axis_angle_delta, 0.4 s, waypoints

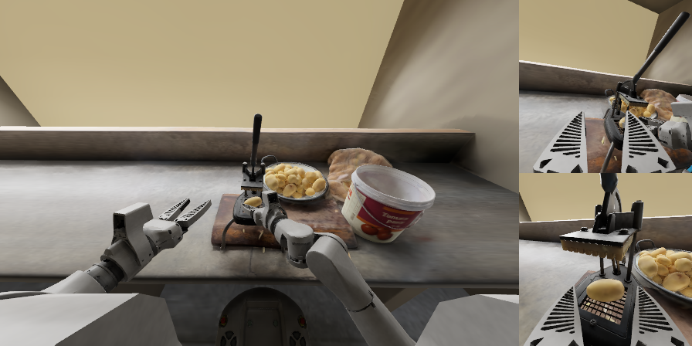R 381 42 214, 84 35 -41, 36 -93 -6, 113. L 248 234 342, 94 -29 -19, -26 -95 17, 79. Base. Camera -108 23 693, 84 0 -54, 0 -100 0

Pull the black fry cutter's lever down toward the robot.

right position: -6.0 -6.3 2.4; rotation: -0.38 0.07 -0.92 0.3; gripper: 11.4
left position: 2.7 -3.5 6.5; rotation: 0.25 -0.47 -0.85 25.1; gripper: 8.0
base: 0.0 0.0 0.0
